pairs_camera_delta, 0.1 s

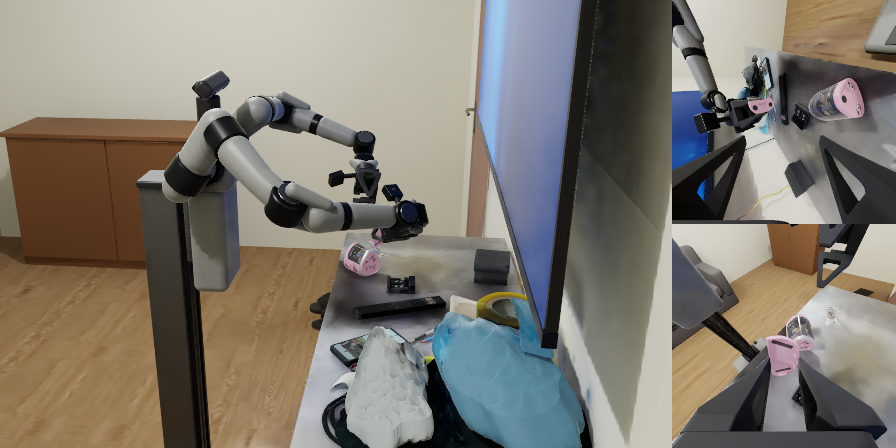R 115 27 1899, -52 25 81, 82 -9 56, 32. L 89 -57 2040, 1 78 -63, -9 63 77, 88. Camera 836, 0 -94 -34

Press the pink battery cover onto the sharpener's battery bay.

R: position x=+4 y=-24 z=+27 rotation rx=+6.2 ry=+3.6 rz=+12.0 grip=-8 | L: position x=+4 y=-10 z=+4 rotation rx=-6.6 ry=-8.3 rz=+3.9 grip=+1
